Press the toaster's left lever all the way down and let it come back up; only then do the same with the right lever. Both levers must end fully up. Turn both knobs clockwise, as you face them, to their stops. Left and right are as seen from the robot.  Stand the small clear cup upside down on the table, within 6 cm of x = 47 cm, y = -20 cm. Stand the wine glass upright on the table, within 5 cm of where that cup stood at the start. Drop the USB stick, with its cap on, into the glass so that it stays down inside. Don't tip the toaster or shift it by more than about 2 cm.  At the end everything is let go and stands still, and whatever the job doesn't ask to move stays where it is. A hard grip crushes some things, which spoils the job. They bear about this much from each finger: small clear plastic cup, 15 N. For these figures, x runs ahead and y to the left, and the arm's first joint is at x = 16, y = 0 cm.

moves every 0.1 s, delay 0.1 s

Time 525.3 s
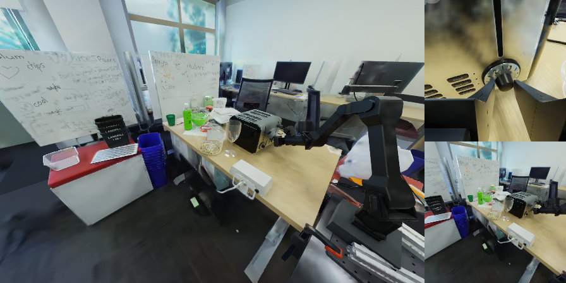C531 R610606436462546580592522532022

R501501499494507513514
R502499499495506511506
R501499498496505509500
R501499497496505508495
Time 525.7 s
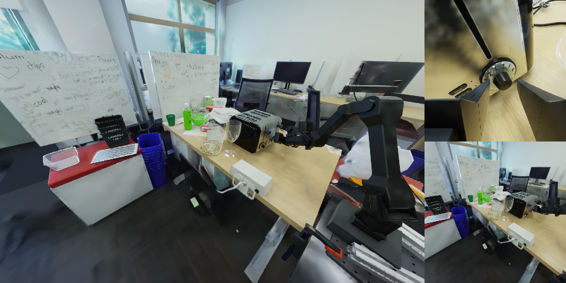C531 R610606436462546580591536522028

R501500498498503505500
hold
hold
hold
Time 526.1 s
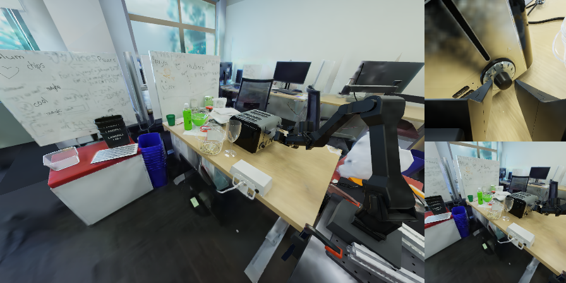C531 R610606435463546581589541518027

hold
R502499496502496493500
R503496493506493487500
R508492486510489477500
R513488481513488470500
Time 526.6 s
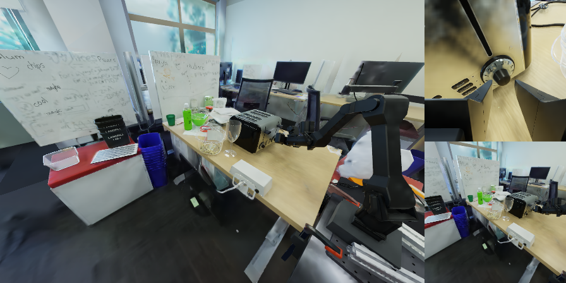C531 R611605433463546580592529526027

R526484471509501478540
R538482463505515490540
R548493478509523499540
R550505495515522501524
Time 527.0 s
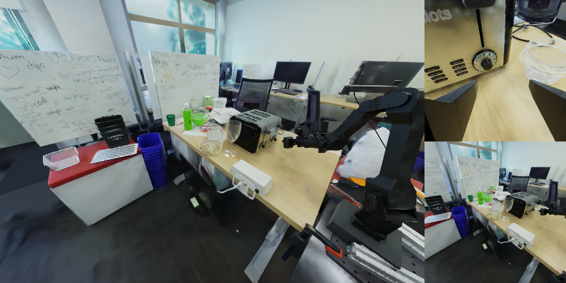C531 R626599421483543589598501519075

R540510505515516502511
R529509508512511501500
R513506506506505500500
R504501502
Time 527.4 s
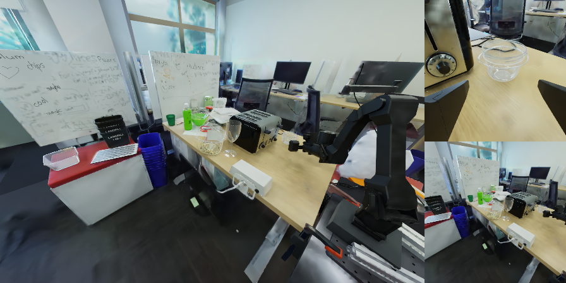C531 R638602424498527596600501502084

hold
hold
hold
R500503508502500500500
R500508515504500500500
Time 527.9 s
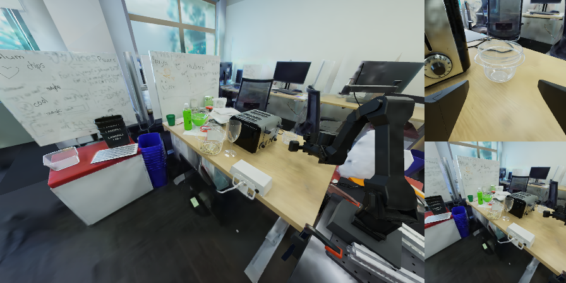C531 R638603425498527596600501502084

R500512525506500500500
R500516532506500500500
R499515537504500500500
R500512537
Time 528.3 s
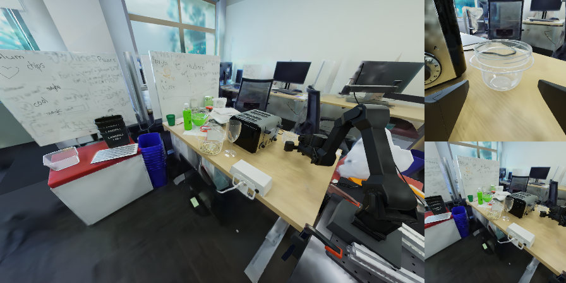C531 R638608435498520598600501502084

R500507530
R500505524
R500503517
R500503512
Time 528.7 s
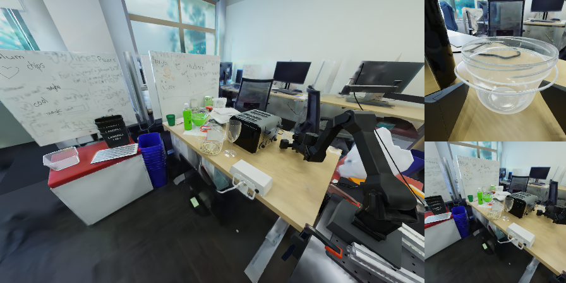C531 R637611447498519598600501502084

R499502505501500500495
R501500502501500500495
R500500500500500500495
R500500500500500500495
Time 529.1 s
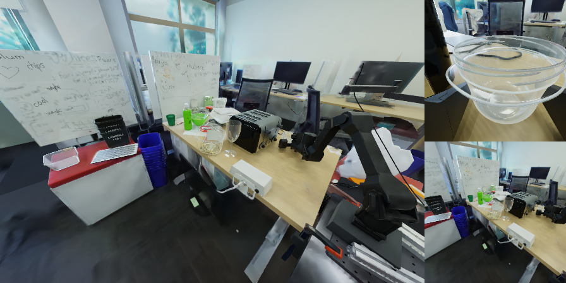C531 R637612448498519598600501502077

R500500500500500500495
hold
hold
hold
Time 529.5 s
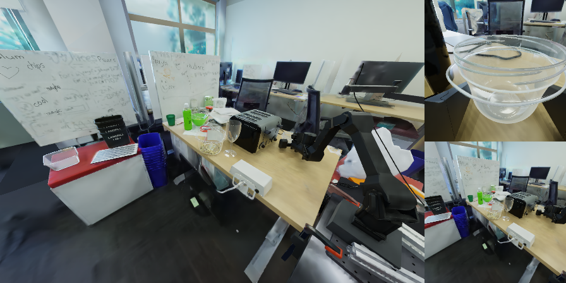C531 R637612448498519598600501502075

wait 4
R500492499500500500495
R500484498500500500495
R498472493499501505495
R497464488499502509508
R490462473496506527500
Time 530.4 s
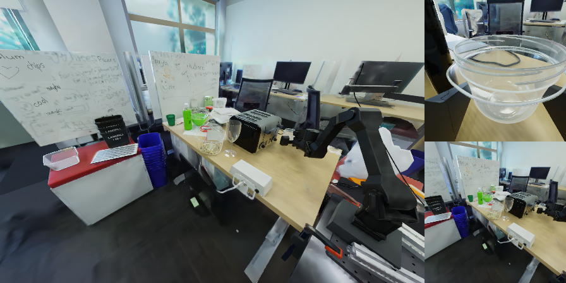C531 R637604446498519598600505501074

R485462461494510542500
R482471458493512550500
R485477461494512549500
R488488469495513551500
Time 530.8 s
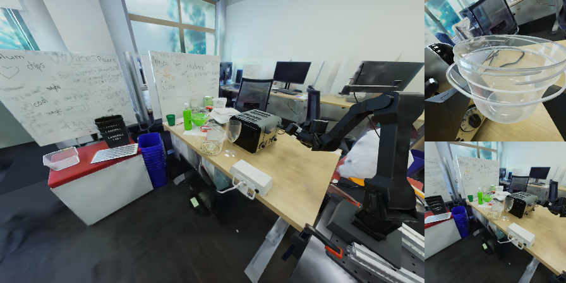C531 R631590432500527596582556485074

R490496475496514554500
R491501478496515554500
R492502479495516555500
R492503480495516552500
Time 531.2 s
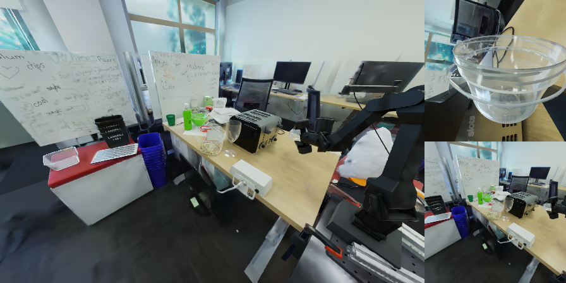C531 R627588421499534594508594466074

R492503481495515549500
R491503481495517550500
R491503480494518552500
R492503481494518551500
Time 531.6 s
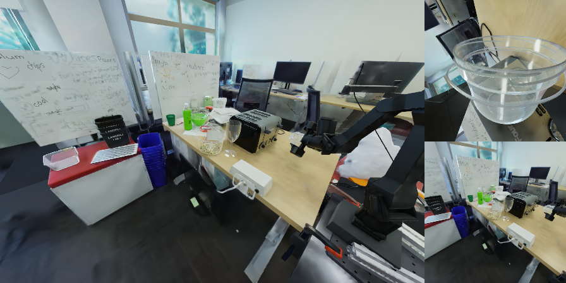C531 R623589413497540592438571467074

R493505482494517547500
R494514488495516540500
R496523492496515536500
R499528497498511527500
